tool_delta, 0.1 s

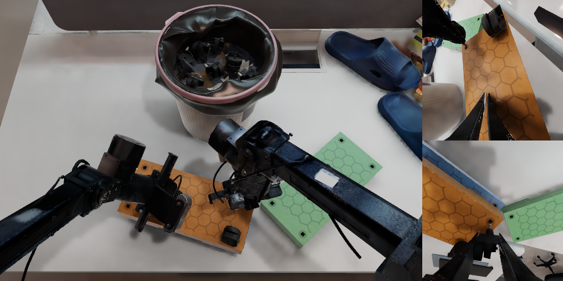R 69 734 235, 2 100 -3, 96 -1 28, 28. L -73 756 244, 69 72 6, -45 49 -75, 0. Camera 855, -2 89 45, 100 2 0

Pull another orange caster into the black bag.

R507502484500504501472 L487527503492495496500
